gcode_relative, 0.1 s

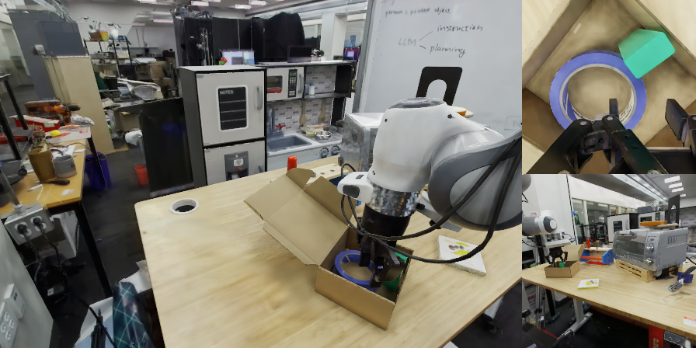R 486 237 55, 0 0 -100, -89 46 0, 46. Camera 266 634 475, 76 -47 -44, -52 -85 0

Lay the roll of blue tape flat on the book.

G91 G1 X-0.2 Y0.2 Z-0.4
